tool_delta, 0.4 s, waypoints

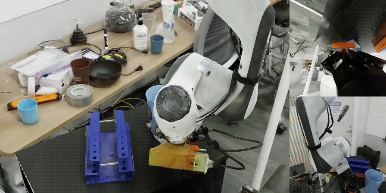R 101 692 773, 14 80 59, -98 2 21, 11. Camera 727, 0 58 82, 100 0 0

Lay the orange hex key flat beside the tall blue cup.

R510493496500502499489
